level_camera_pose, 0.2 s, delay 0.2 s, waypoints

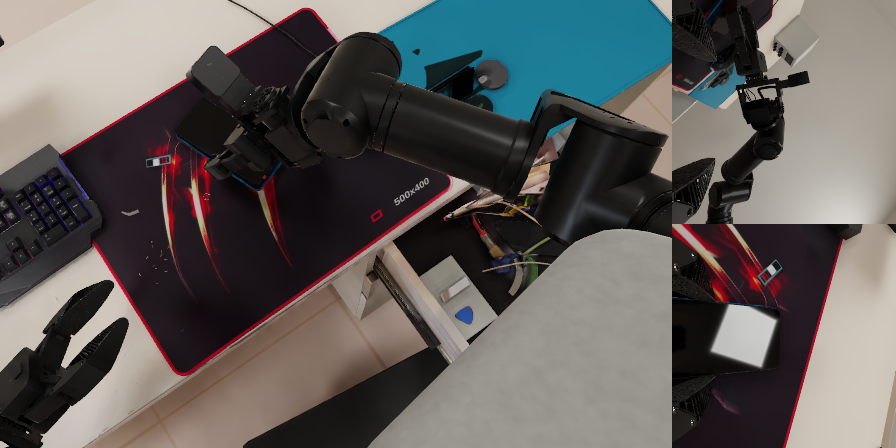R -164 846 380, -46 83 32, 57 0 82, 74. L -236 659 111, 67 -13 73, 46 -70 -54, 92. Camera 866, 0 96 28, 100 0 0
R459712345454583532557500582074 L441665278567487573546430446092

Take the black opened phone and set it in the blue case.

R459713345452581533557501582033 L441664278567487573546430446092
